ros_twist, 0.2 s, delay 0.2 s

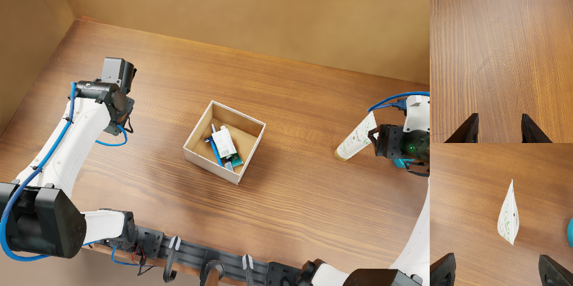R 351 -327 261, 59 14 -79, 24 -97 1, 63. L 281 351 169, 23 43 -87, 97 -13 19, 34. Camera -19 -14 832, 40 11 -91, 25 -97 0

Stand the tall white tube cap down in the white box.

right_twist: {linear: {x: 0.004, y: -0.029, z: 0.001}, angular: {x: 0.00, y: 0.00, z: -0.01}}
right_gripper: {position: 0.064}
left_twist: {linear: {x: 0.000, y: 0.000, z: 0.000}, angular: {x: 0.00, y: 0.00, z: 0.00}}
left_gripper: {position: 0.035}
